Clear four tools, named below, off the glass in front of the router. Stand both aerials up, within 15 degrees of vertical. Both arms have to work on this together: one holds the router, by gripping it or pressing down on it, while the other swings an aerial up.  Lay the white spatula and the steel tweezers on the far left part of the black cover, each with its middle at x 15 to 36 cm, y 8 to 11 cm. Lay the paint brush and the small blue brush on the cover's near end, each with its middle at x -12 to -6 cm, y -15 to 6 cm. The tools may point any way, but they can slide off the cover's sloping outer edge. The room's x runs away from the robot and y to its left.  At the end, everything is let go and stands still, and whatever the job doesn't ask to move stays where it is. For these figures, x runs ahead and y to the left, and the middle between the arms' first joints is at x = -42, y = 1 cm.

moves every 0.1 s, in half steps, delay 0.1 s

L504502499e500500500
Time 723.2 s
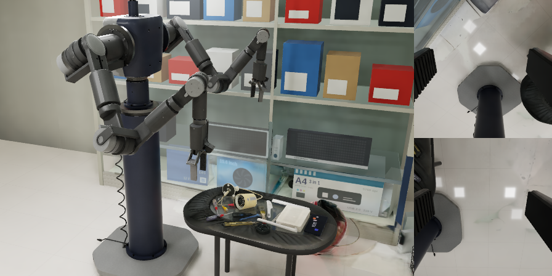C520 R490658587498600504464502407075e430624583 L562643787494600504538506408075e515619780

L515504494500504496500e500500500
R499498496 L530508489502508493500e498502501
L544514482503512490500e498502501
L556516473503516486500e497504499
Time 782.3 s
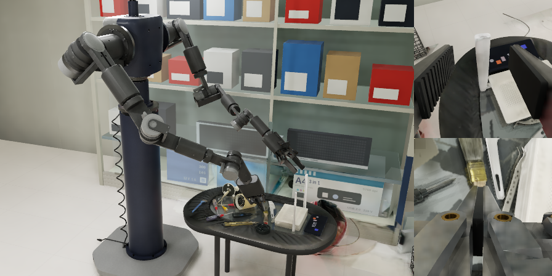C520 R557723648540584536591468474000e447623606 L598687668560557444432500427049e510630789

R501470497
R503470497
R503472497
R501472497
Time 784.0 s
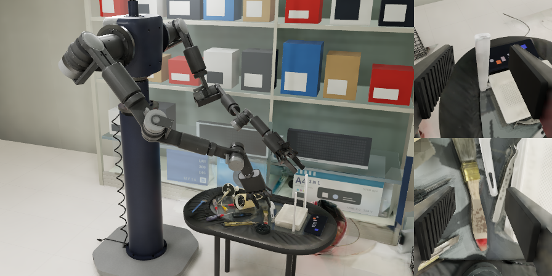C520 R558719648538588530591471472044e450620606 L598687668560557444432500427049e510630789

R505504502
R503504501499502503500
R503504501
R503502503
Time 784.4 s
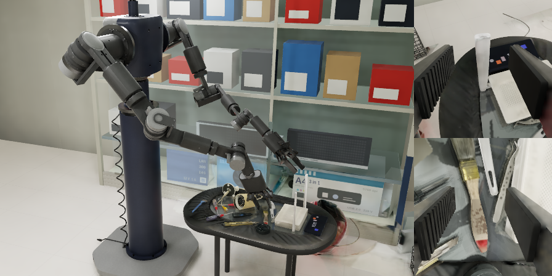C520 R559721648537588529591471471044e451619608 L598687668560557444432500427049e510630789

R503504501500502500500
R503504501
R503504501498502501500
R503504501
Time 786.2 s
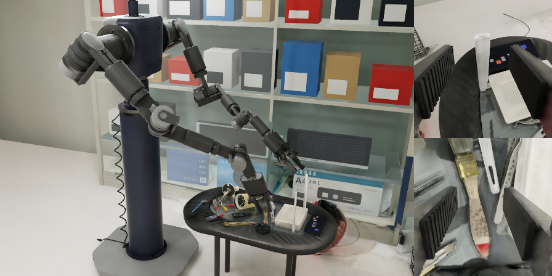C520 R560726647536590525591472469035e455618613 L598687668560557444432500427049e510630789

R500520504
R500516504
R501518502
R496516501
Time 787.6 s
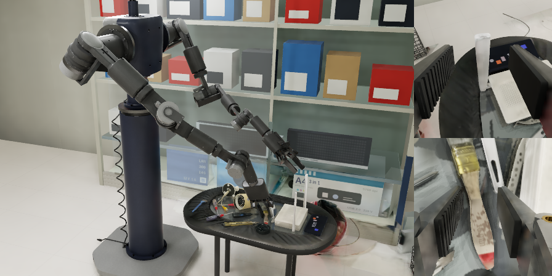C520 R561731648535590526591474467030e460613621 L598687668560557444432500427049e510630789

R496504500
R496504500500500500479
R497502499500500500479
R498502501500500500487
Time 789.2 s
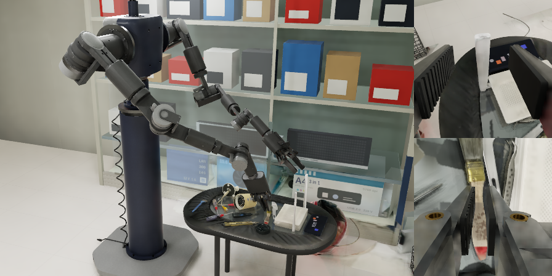C520 R561723649536589527590474466010e456616613 L598687668560557444432500427049e510630789

R501474497
R501472497
R501472497
R501474497
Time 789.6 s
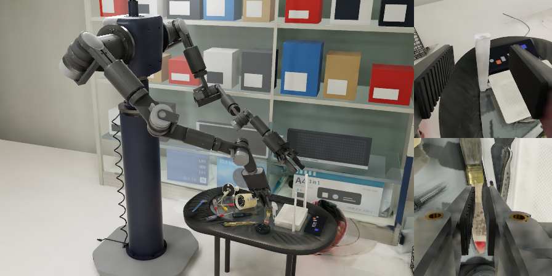C520 R560719649535589527591475466010e454617610 L598687668560557444432500427049e510630789

R502486499
R502496499
hold
hold
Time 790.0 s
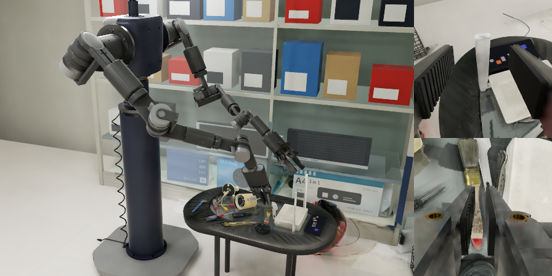C520 R560715649535589527591474466010e454616608 L598687668560557444432500427049e510630789

R504512500506510500530
R506524500513520501530
R500520500511516502520
R500522500513516500500
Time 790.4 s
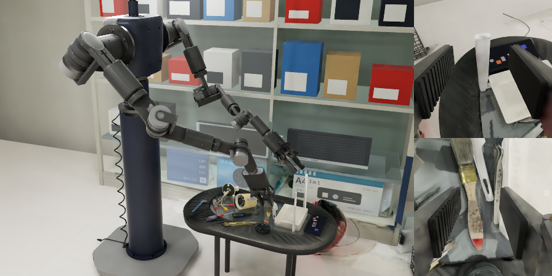C520 R561718647537588528588476458036e453617608 L598687668560557444432500427049e510630789

R504526500515520499500
R499524498511516502500
R500522500511514502500
R504522500513518500500
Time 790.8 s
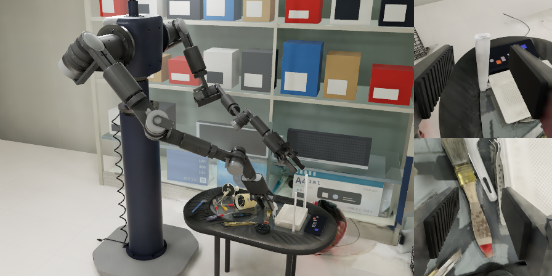C520 R562722647541585532582481445038e451620610 L598687668560557444432500427049e510630789

R501522502513516500500
R499520503511514502500
R501520502511514502500
R503518501511514500500
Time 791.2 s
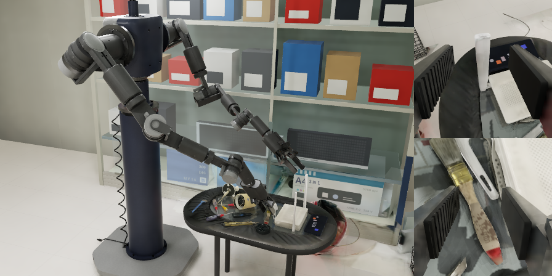C520 R563726647545582534574486435038e450622613 L598687668560557444432500427049e510630789

R501516502509512501500
R499514503504504500500
R501512502
R500512500
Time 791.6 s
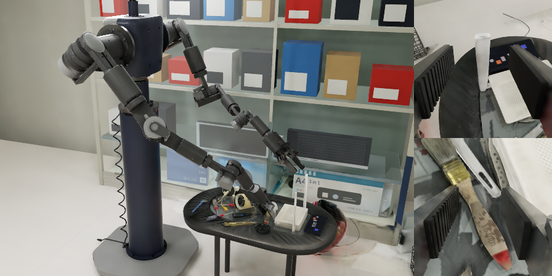C520 R564729647547581535570490430038e450623615 L598687668560557444432500427049e510630789

R499510503
R501508502
R497502503498500501495
R495498504498498501495
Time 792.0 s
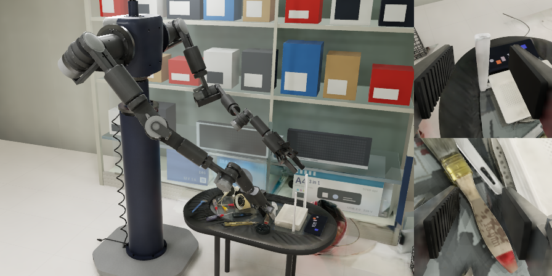C520 R564731648547581535570490429038e452622617 L598687668560557444432500427049e510630789

R494500500497494499500
R494502500496496501500
R494502502494496502495
R497498503494492500495
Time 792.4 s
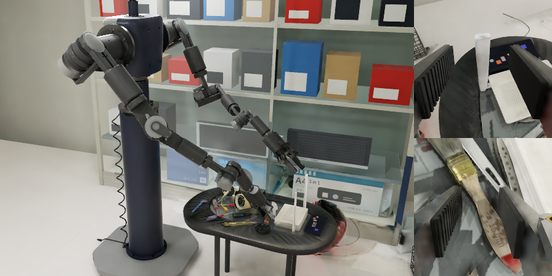C520 R562731648546582535572489431033e451623617 L598687668560557444432500427049e510630789

R494498502494492500500
R496498501494494500500
R496500501494492500500
R498500501
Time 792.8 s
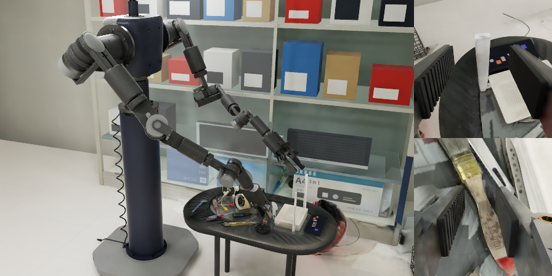C520 R561731649544584533575486436028e452622616 L598687668560557444432500427049e510630789

R499498503494492500493
R497498503488484502493
R499498503486484503495
R501496504484482502500
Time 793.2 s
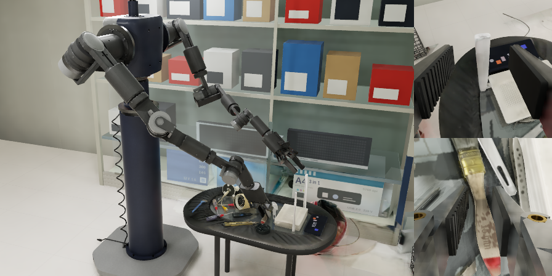C520 R561731649540586531581483443021e454620617 L598687668560557444432500427049e510630789

R500498504481478501500
R501498504490486502500
R501500502
hold
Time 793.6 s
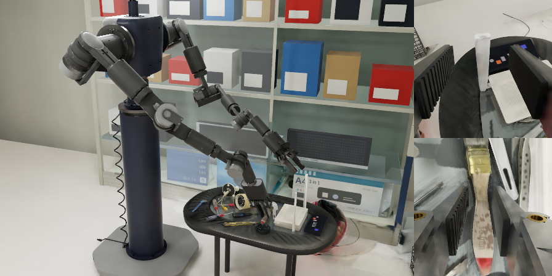C520 R560731649536590527587479456021e459615620 L598687668560557444432500427049e510630789

hold
R500500500500500500486
R500500500500500500487
R500500500500500500491
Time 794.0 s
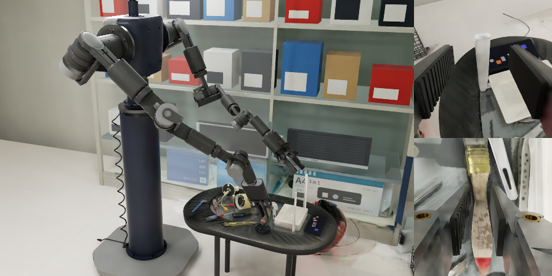C520 R560731649536590527587479456018e459615620 L598687668560557444432500427049e510630789

R500500500500500500491
R500500500500500500491
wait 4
R503498501
R507494502
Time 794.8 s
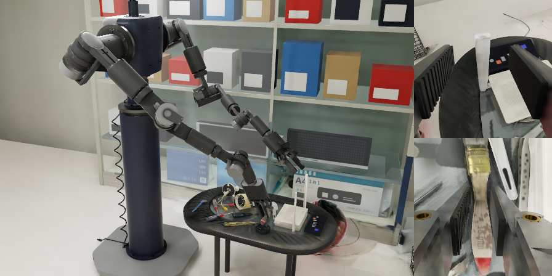C520 R560731649536590527587479456018e459615621 L598687668560557444432500427049e510630789

R504494500
hold
hold
hold
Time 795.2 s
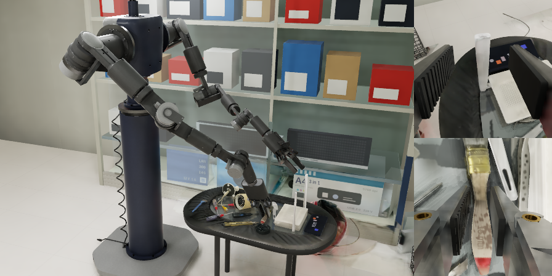C520 R561731649535590527587479455018e459614621 L598687668560557444432500427049e510630789

hold
R500494500
R500486500
R499480498
R499476496
R500474496
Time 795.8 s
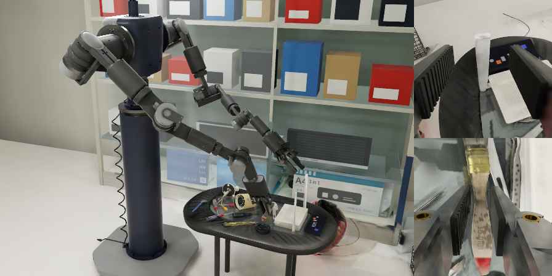C520 R561727650535589527587480455018e458615618 L598687668560557444432500427049e510630789

R500474496
R501474497
R501474497
R499472498
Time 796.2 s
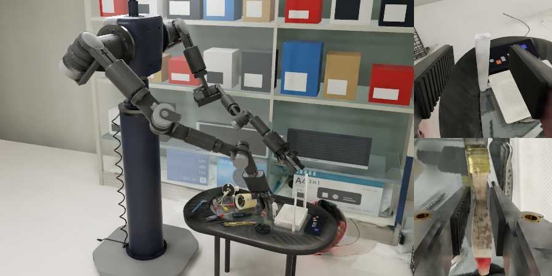C520 R561721650535589527587480455018e456616613 L598687668560557444432500427049e510630789

R501472497
R501472497
R501484497
R501496497
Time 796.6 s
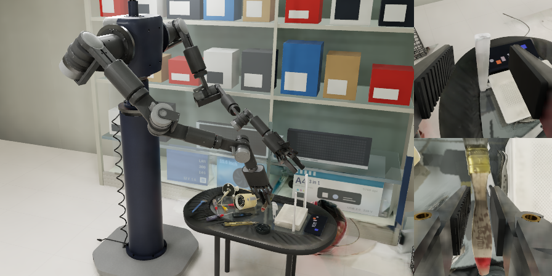C520 R561716650535590528587480455018e455616609 L598687668560557444432500427049e510630789

hold
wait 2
R498500501e497502499
R496496508497500499490e497502497
R492494518e496502495
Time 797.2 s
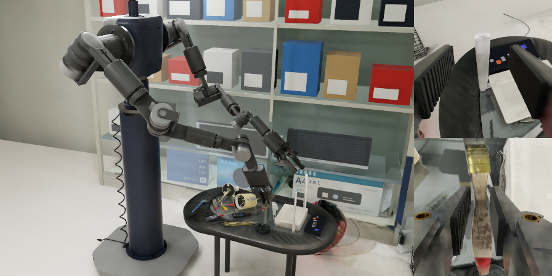C520 R561715650536590527587479455018e455616609 L598687668560557444432500427049e510630789

R486492526496500501490e496500495
R480492533494502502490e496500495
R474488544494500500490e495502491
R466490551493500498490e491502488
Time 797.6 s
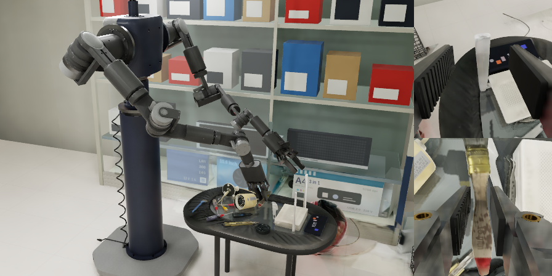C520 R558714655535591524586479454018e454616608 L598687668560557444432500427049e510630789

R459490558e491502488
R447492560496500500490e491502486
R437494561496502500490e491502486
R428494565e490502484
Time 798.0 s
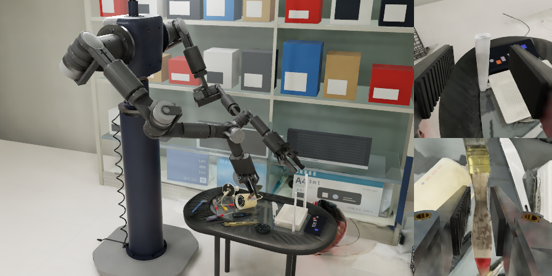C520 R547712668536591520585477453018e452617605 L598687668560557444432500427049e510630789

R420496566499500496490e490500484
R412498562e492500484
R405498561502500499490e493500486
R405498554e493500486
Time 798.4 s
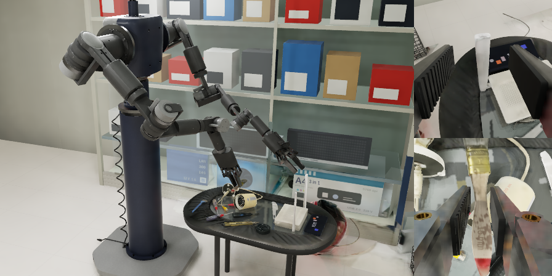C520 R530711682537591519584476451018e450617602 L598687668560557444432500427049e510630789

R403498549504500499490e493500488
R405498543506500500490e493498486
R411500535504500500490e496498489
R423498528504500500490e497498491
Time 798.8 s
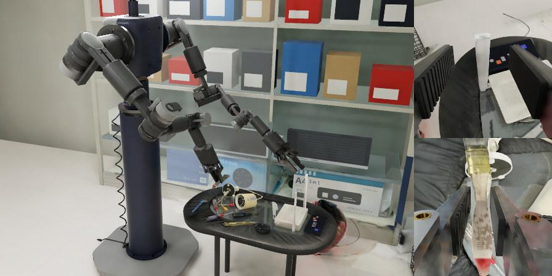C520 R510711692538590521583477448018e449617599 L598687668560557444432500427049e510630789

R436496524505500502490e497498492
R452498515e497500492
R473498508e499500496
R489498504e499500496
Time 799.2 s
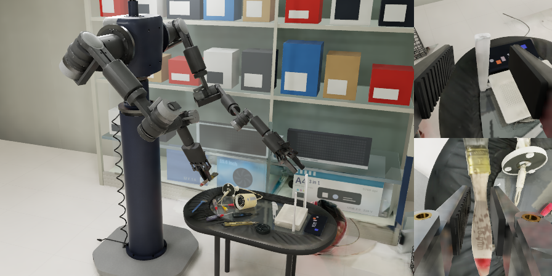C520 R498710695537590523582479447018e449617598 L598687668560557444432500427049e510630789

hold
hold
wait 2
R500512500
R500524500
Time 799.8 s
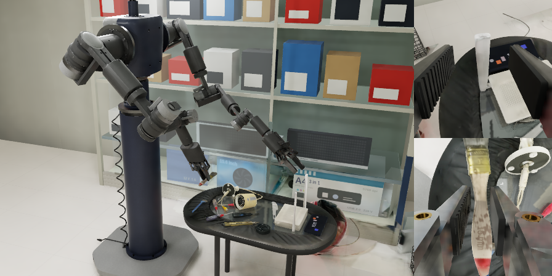C520 R497710695537590523583479448018e449616598 L598687668560557444432500427049e510630789

R498528501
R498524501
R497524499
R499526498
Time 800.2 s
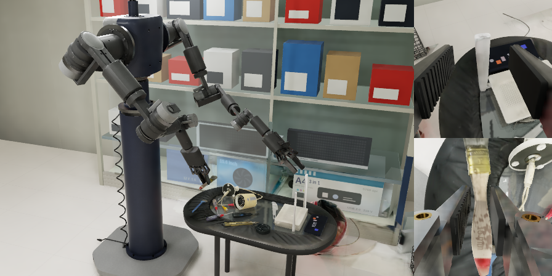C520 R497715695537590523582479447018e447618599 L598687668560557444432500427049e510630789

R498530501
R498524501
R498524501
R498526501
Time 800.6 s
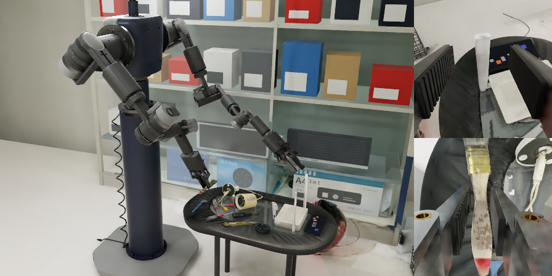C520 R498721695537590523582479447018e446621600 L598687668560557444432500427049e510630789

R497528499
R498524501
R498518501
R498514501
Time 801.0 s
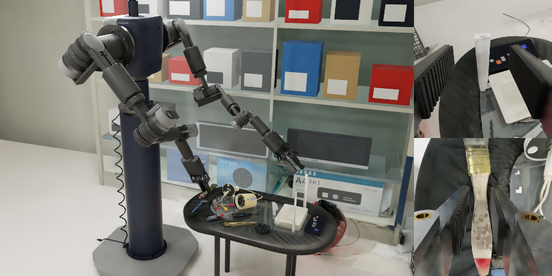C520 R498726695537590523582479447018e444623601 L598687668560557444432500427049e510630789

R499508498
R498504501
R498502501502500499514
R500500500502500499513
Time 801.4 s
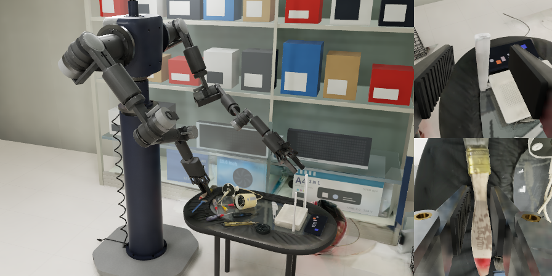C520 R497727695537590523582479447018e444623602 L598687668560557444432500427049e510630789

R499502498500500500511
hold
hold
hold
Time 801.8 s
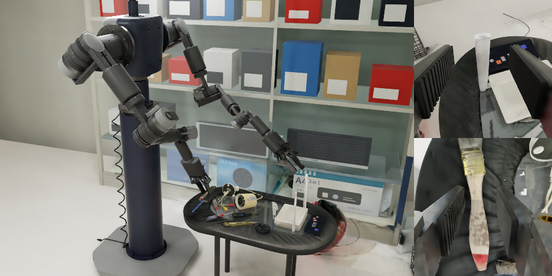C520 R497727696538590524582479447028e444623602 L598687668560557444432500427049e510630789

hold
R500488500
R500476500
R500472500
R502482499
R503482501500500500522
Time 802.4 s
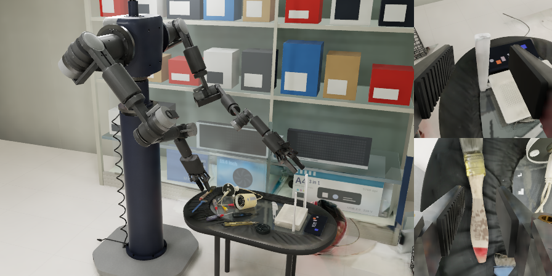C520 R497724696537590524583479448028e444622601 L598687668560557444432500427049e510630789

R502476499500500500522
R504470500500500500514
R503470501
R503470501
